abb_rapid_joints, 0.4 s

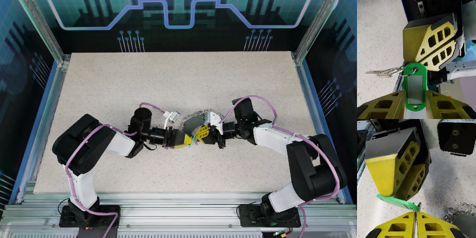R joints 18 87 40 -5 -59 -46, 253 -70 126, 2 91 -40, 100 -4 -4, 3. L joints -34 108 37 55 63 -62, 230 -32 125, -14 -98 -14, -25 -11 96, 20. Camera -159 -2 953, 50 1 -86, 0 -100 -1
T_ROB_R: MoveAbsJ [18.4,87.1,39.9,-5.3,-59.1,-46.1], vmax, fine, tool0;
T_ROB_R: g_MoveTo 3.4;
T_ROB_L: MoveAbsJ [-34.2,108.2,36.8,55.2,62.9,-62.4], vmax, fine, tool0;
T_ROB_L: g_MoveTo 20.4;

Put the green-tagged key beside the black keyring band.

T_ROB_R: MoveAbsJ [18.3,86.6,40.5,-5.3,-58.9,-46.2], vmax, fine, tool0;
T_ROB_R: g_MoveTo 0.0;
T_ROB_L: MoveAbsJ [-34.1,107.1,35.9,57.2,61.0,-63.6], vmax, fine, tool0;
T_ROB_L: g_MoveTo 10.4;
